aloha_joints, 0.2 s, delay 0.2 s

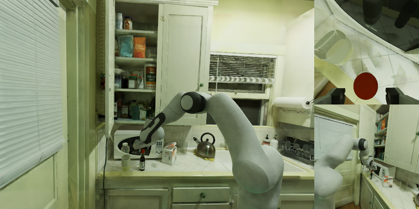R joints 14 36 2 -102 -2 159 46, 694 200 175, 32 10 -94, 28 -96 0, 49. Camera -246 510 600, 91 -40 -6, -40 -92 4
[0.245, 0.635, 0.036, -1.789, -0.042, 2.769, 0.807, 0.63]

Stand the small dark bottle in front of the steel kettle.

[0.249, 0.678, 0.033, -1.749, -0.046, 2.777, 0.812, 0.61]
